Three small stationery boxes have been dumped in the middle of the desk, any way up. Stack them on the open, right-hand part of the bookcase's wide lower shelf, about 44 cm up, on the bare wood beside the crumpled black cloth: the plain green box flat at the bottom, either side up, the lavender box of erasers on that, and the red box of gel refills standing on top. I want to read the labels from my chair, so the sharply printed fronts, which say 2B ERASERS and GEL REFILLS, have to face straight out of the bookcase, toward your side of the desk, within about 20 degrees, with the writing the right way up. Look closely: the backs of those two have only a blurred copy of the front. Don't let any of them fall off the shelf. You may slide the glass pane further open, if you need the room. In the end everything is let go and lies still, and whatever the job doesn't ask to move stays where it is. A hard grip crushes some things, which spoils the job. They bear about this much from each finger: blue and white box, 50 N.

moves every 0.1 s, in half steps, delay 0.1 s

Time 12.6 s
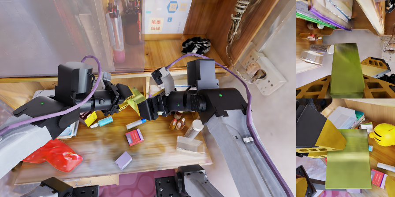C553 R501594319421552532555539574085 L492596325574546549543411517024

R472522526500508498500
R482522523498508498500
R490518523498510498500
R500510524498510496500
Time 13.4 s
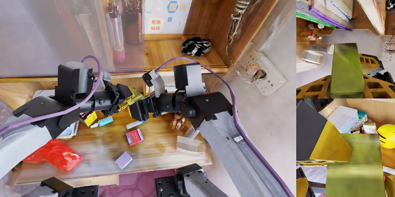C553 R496597320420552531554539574081 L492596324574546549543412517024

R505504516498508498491
R505504514498506498491
R503502510498504498491
R503500506500504498491
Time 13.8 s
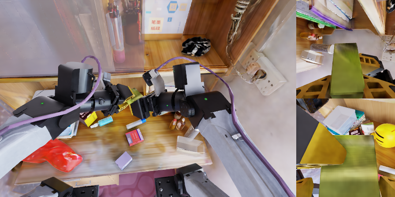C553 R497598321422553532557539572067 L492596324574546549543412518024

R502496504502502500491
R502494502502500500491
R500494500502500500491
R502494500502500500491
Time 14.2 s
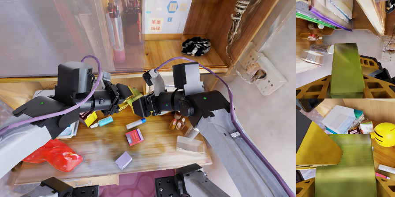C553 R497598322422553533557540572055 L492596325574546549543412517024

R502496502502500500491
R502496502502502498492
R500494500502500500494
R500496500502500500495
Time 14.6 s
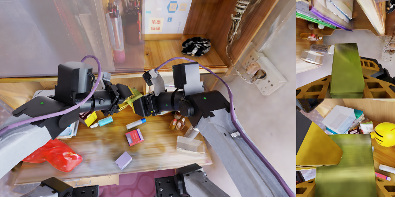C553 R497598322422553533557540572050 L492596325574546549543412517023

R502496502502500500495
R500496500502500500506
R500494500
R500496500
R500496500
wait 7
L500502500500502500538
L500502500500502500538
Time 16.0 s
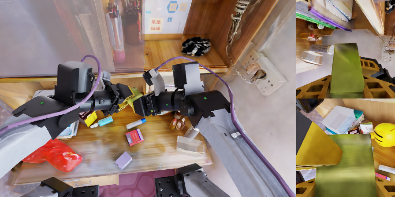C553 R497598322422553534558539572050 L492595325574546550543411517039

L501506494498502500520
R498500498 L503508490496504502500
L494506481496506502500
L484504475494508501500
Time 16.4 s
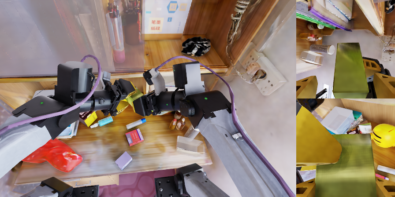C553 R497598322423553534558538572050 L492596324574546549543412517060

R502508498496500498500 L471494461494508501500
R506512499497504494500 L460486454494510501500
R524500506499514486500 L452480448498510504500
R539488513504524480500 L448478447501510506500
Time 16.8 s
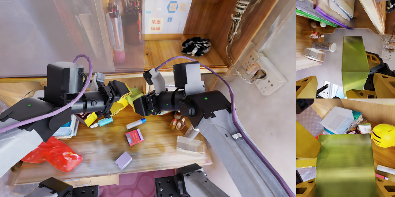C553 R498598323424554536560537571050 L486593321574547549544412518060

R562448521512538475500 L450510446499514512506
R580422523518548471500 L454540446496516520506
R596402532518560471500 L464590451488522525510
R603402537514568473500 L470626453481526531507
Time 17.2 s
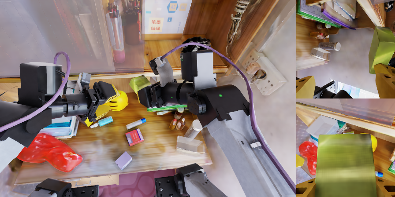C553 R506582327438553557575519563050 L477593316571551549550415515069

R600422547500570474500 L484662456473532532509
R598440554490570477500 L495680461469536534506
R586480569472566476500 L505684464469540532500
R580522577456560474500 L509682467473542532500
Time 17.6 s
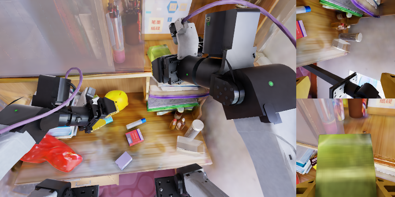C553 R517560335462550578591507540050 L475617312568567532565426517077

R561556589446552473500 L505680464481544535500
R550570597444544473500 L501678468487546535500
R534572591452534478500 L492680457487550541500
R528562579461526483500 L486680449484554547500
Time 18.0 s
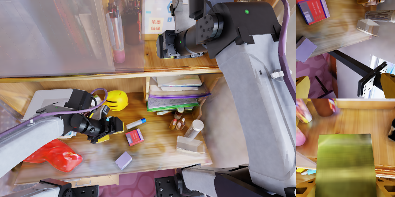C553 R521565354482569570598503521050 L476643307560580508579440510077

R526550554473520488500 L486658447487562555500
R523542540479516490500 L486638449491570559500
R521536518485512493500 L491608463499574562500
R520532506486510495500 L493586483505576563500
